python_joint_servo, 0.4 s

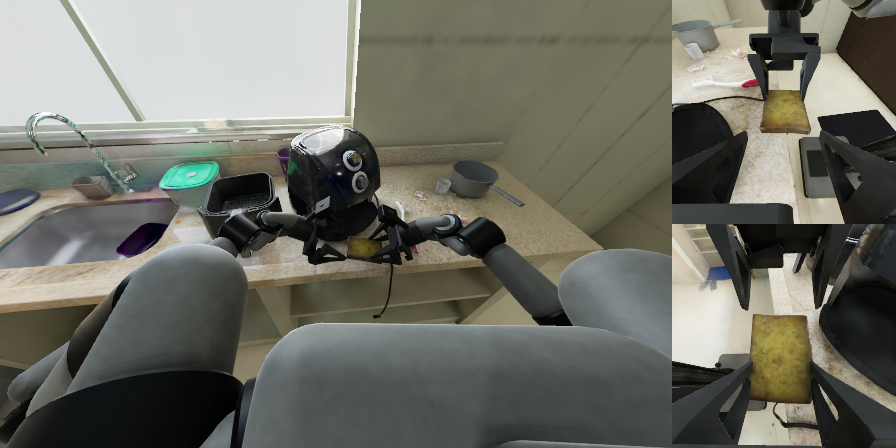R joints 8 48 -9 -143 3 34 -69, 407 -34 97, 2 80 -60, 100 -3 -1, 60. L joints 8 54 -5 -138 19 20 -67, 409 48 120, -1 -88 -47, -100 1 0, 89. Torso joints 709. Base. Camera 62 62 545, 70 0 -71, 1 -100 1
right.servo_j([0.147, 0.836, -0.153, -2.490, 0.051, 0.585, -1.206])
right.gripper.move(0.060)
left.servo_j([0.144, 0.945, -0.079, -2.401, 0.329, 0.358, -1.164])
left.gripper.move(0.089)
torso.move(0.709)
base.move(0.000, 0.000, 0.000)

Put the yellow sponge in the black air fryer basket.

right.servo_j([0.063, 0.833, -0.253, -2.474, 0.046, 0.602, -1.176])
right.gripper.move(0.019)
left.servo_j([0.117, 0.946, -0.134, -2.386, 0.314, 0.357, -1.137])
left.gripper.move(0.090)
